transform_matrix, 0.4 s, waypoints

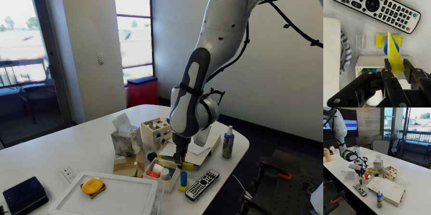R 485 12 124, 1 -1 -100, -27 96 -1, 25. Camera 149 530 629, 60 -71 -37, -77 -63 -3
matrix: -0.962 -0.273 0.006 0.485 -0.273 0.962 -0.012 0.012 -0.002 -0.013 -1.000 0.124; gripper: 0.025

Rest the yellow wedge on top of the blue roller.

matrix: -0.966 -0.259 0.006 0.485 -0.259 0.966 -0.009 0.014 -0.003 -0.010 -1.000 0.108; gripper: 0.000
